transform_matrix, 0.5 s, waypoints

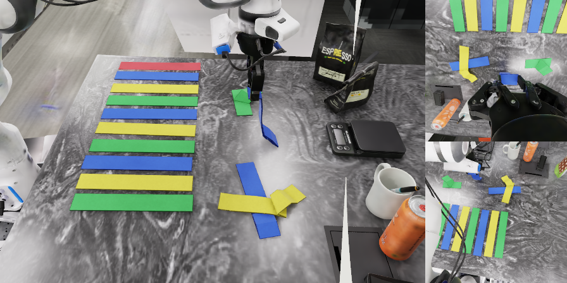R 679 -60 183, 3 0 -100, 12 99 0, 49. Camera 472 -766 711, 11 71 -70, 99 -14 1
matrix: -0.992 0.124 0.032 0.679 0.124 0.992 -0.002 -0.060 -0.032 0.002 -0.999 0.183; gripper: 0.049

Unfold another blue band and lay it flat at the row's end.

matrix: -0.983 0.134 0.129 0.679 0.132 0.991 -0.025 -0.102 -0.131 -0.007 -0.991 0.297; gripper: 0.010
